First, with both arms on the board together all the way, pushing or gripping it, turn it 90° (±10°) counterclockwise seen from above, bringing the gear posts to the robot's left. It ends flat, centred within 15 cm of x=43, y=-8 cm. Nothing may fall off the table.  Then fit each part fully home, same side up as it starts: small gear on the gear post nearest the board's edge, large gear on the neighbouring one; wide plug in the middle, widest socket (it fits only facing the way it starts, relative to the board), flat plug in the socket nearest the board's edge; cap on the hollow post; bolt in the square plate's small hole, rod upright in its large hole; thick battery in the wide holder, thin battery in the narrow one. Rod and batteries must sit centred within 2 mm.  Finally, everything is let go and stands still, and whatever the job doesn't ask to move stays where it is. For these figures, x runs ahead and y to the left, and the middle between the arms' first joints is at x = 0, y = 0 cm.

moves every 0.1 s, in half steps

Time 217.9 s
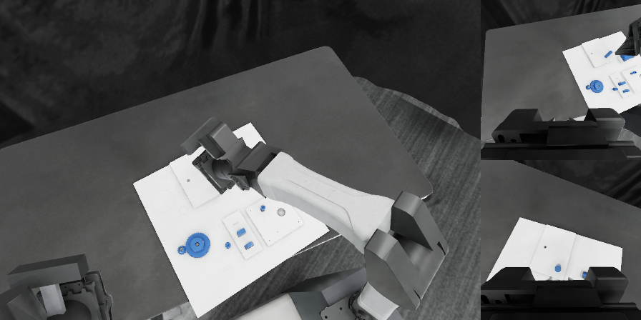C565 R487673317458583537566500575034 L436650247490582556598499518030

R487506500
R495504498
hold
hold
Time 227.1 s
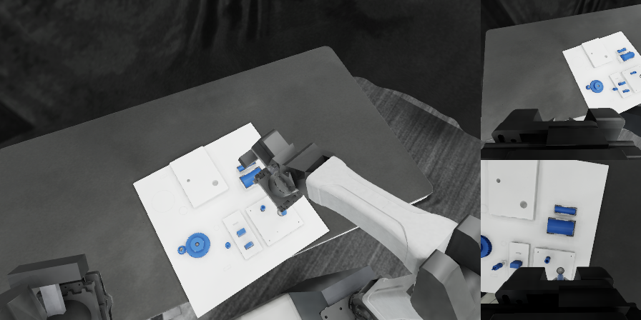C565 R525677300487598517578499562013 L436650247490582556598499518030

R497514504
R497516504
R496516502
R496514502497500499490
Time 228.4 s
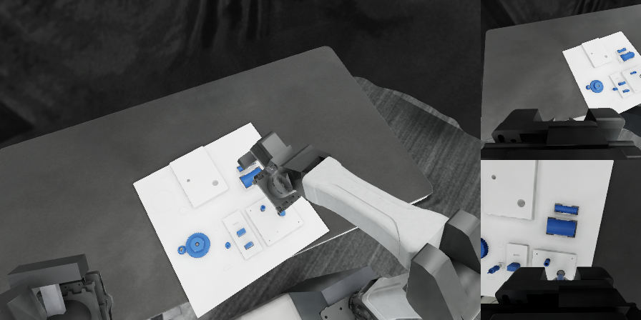C565 R525680300488598516578500562013 L436650247490582556598499518030

hold
R499498503
R499498503
R499498503
R499496503
R499498503
R499498503
hold
hold
hold
R498498501
R498498501
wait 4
R498500501
R497500504
R497504504
R497506504
R499508503
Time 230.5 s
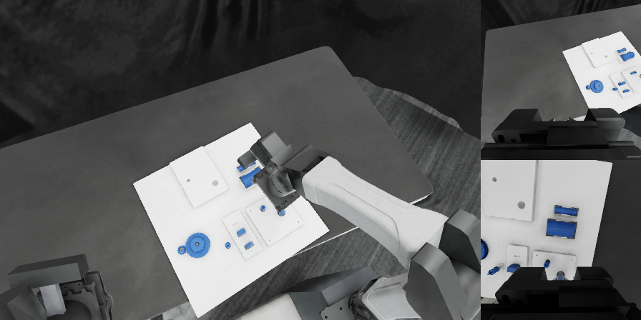C565 R524680301487598517578500562013 L436650247490582556598499518030

R501510502
R500510500
R500508500
R502508499
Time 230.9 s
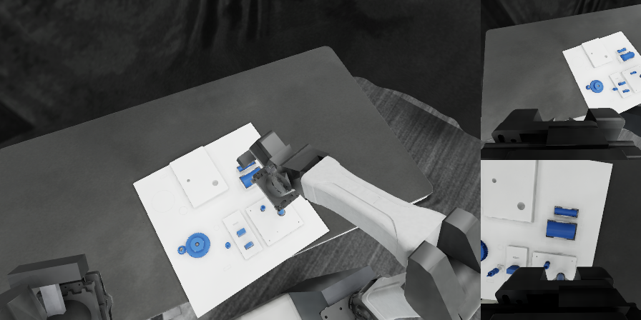C565 R524680301487598517578500562013 L436650247490582556598499518030

R500508500
R501506502
R499506503
R499504503
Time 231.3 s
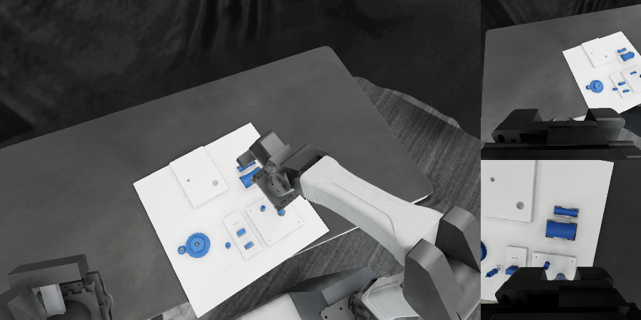C565 R524681301487598517578500562013 L436650247490582556598499518030

R499504503
R499504503
R499504503
R499504503
R497502504
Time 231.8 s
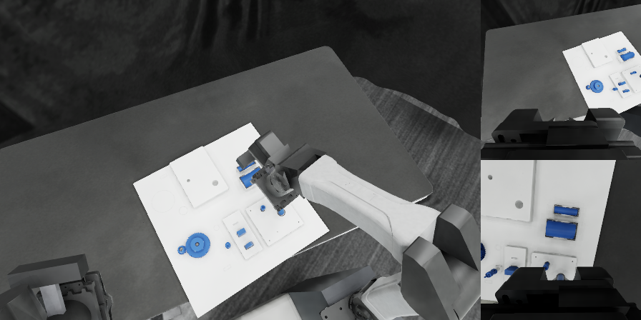C565 R524681301488598516578500562013 L436650247490582556598499518030

R497500504
R497500504
R497500504
R497500504
hold
R497500504
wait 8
R498498501504500503490
R498498501507500505490
R500498500513500509490
R502498499518500514490
R503496496521500516490
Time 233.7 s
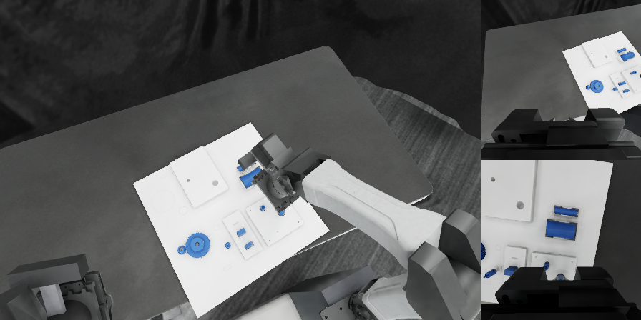C565 R524682301485597520578500562013 L436650247490582556598499518030

R503496496522500518490
R503496496522500518490
R503496496522500518490
R503496496521500516490
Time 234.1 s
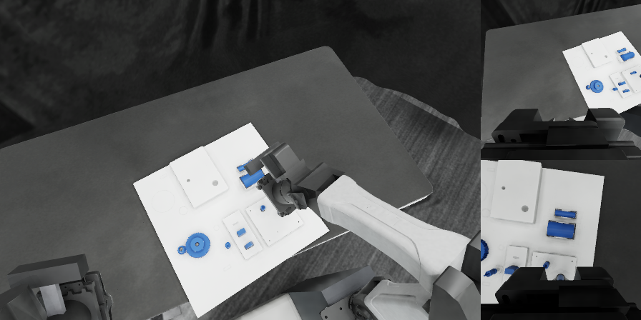C565 R525682301477593529578500562013 L436650247490582556598499518030

R505496496521500516490
R505496496521500516490
R505496496521500516490
R504494494521500516490
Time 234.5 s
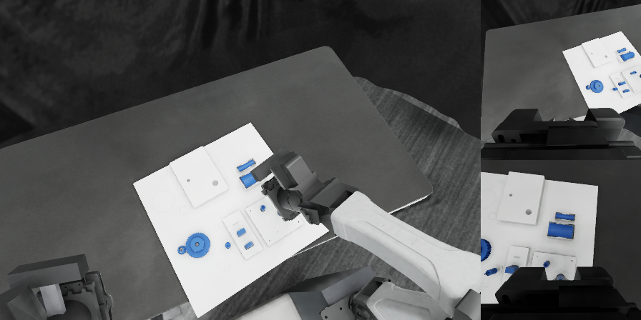C565 R525682300471588537578500562013 L436650247490582556598499518030

R504494494521500516490
R504496494518500514490
R505496496514500511490
R505496496511500508490
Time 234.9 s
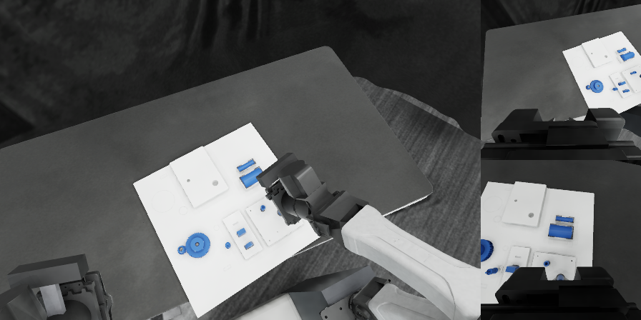C565 R526682300466584543578500562013 L436650247490582556598499518030

R505498496510500506490
R504500494507500505490
R504502494506500504490
R504504494504500505490
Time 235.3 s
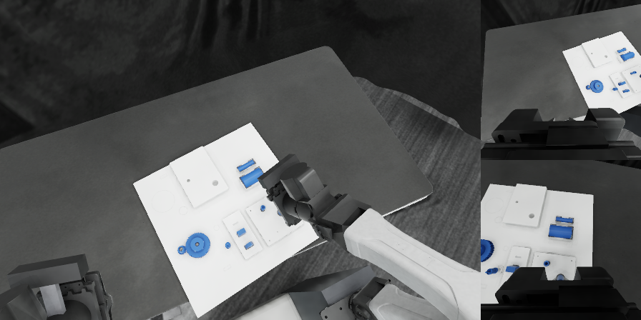C565 R526682299465583544578500562013 L436650247490582556598499518030

R504504494
R504504494
R504504494
R504504494
R504504494
R504504494
R504504494
R504504494
R504504494
R504504494504500503514
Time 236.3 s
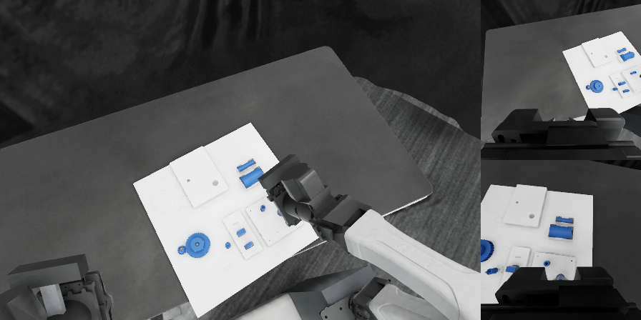C565 R526682299465582545578500562013 L436650247490582556598499518030

R504504494504500503507
R505502496504500503528
R511508486499500498515
R516512479493500495516
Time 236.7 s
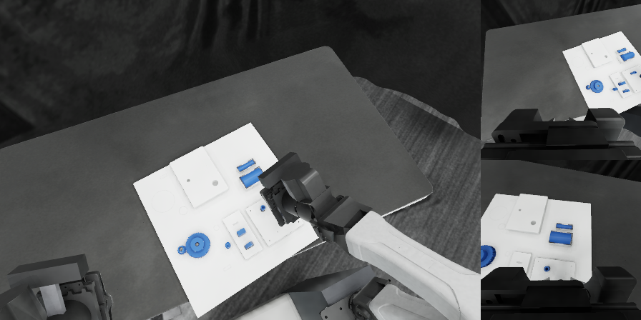C565 R524680302461578549578500562042 L436650247490582556598499518030

R513510480493500495500
R512508483493500495500
R512506483493500495500
R512496483493500495500
R512488483493500495500
R512472483493500495500
R512456483492500493500
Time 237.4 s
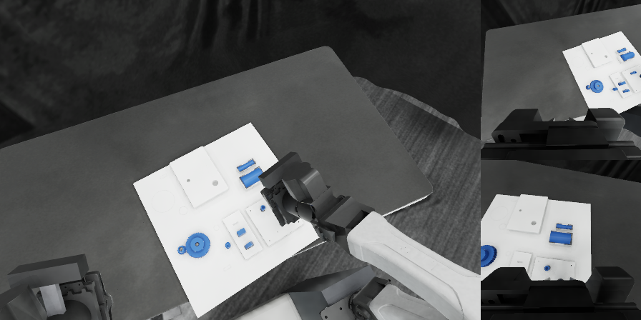C565 R524679302461578549578500562041 L436650247490582556598499518030

R510444484492500493500
R515444480492500493500
R535456476489500490500
R554464474486500489500
